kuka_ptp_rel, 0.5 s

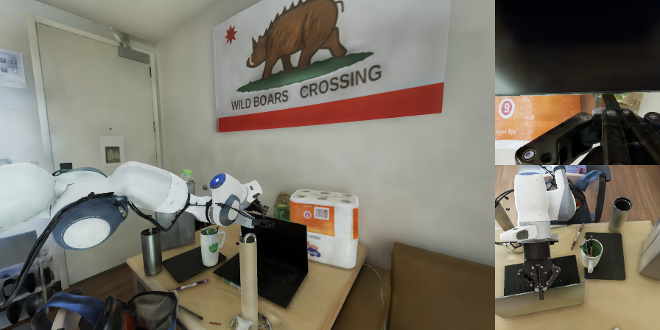R joints -18 67 21 -55 -27 174 3, 957 -78 244, 82 3 -57, -2 100 1, 0. Camera 230 -623 568, 74 66 -11, 66 -75 -2

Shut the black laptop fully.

PTP_REL {A1 0.24, A2 -0.19, A3 -0.44, A4 -0.13, A5 0.93, A6 0.07, A7 -0.51}
GRIP(0.4)
